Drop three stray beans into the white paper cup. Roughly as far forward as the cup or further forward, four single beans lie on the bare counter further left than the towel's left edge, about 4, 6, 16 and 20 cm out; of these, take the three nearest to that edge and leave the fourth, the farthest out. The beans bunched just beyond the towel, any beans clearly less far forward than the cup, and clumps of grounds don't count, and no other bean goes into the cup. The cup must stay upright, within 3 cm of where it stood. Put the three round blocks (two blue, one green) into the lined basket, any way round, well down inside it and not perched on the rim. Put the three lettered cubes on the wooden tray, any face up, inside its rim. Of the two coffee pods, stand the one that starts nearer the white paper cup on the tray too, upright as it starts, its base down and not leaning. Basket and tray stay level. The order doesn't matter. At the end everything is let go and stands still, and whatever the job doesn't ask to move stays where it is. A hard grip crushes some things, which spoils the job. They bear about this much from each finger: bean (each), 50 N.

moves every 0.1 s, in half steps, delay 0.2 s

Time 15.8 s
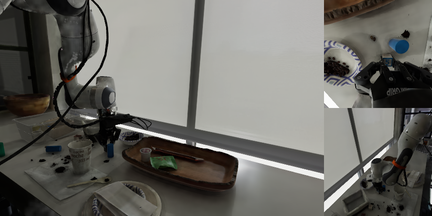C513 R438603453501600501431502427029e428457368

R499496496
R499496496
R499496496
R499496496
R499496496
R499496496
R499496496
R499496496
R499496496
R499498496
R499498496
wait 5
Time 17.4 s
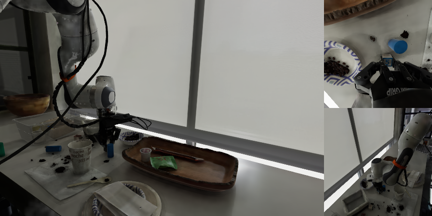C513 R438603452501600501431502427029e428456367

R499478497
R496454494497500503490
R494402492
R491358489
R497320482497502503490
R502302475496502505490
R538314454494502504490
R572334435494502504490
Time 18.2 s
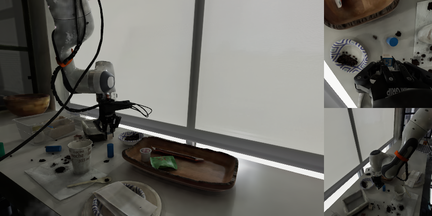C513 R439580453502600502429503430029e425446358

R616390416496504505490
R645438402496504507490
R660484403498506508490
R664508408500506506490
R661518420502504507490
